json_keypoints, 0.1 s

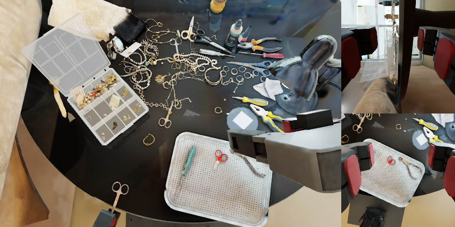R 364 -127 246, 30 6 -95, 17 -98 -1, 106. L 176 248 4, 91 -40 -7, -5 7 -100, 85. Camera 253 93 753, 30 -3 -95, -2 -100 3
{"right": {"points": [327.7, -134.3, 360.6, 352.6, -65.1, 246.8, 374.4, -189.2, 245.8]}, "left": {"points": [66.7, 295.3, 12.5, 173.9, 251.2, -48.3, 178.9, 244.0, 56.1]}}

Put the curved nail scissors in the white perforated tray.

{"right": {"points": [327.7, -134.3, 360.6, 352.5, -65.1, 246.8, 374.4, -189.1, 245.8]}, "left": {"points": [74.2, 291.2, 12.4, 181.6, 246.7, -44.9, 186.3, 240.1, 52.5]}}
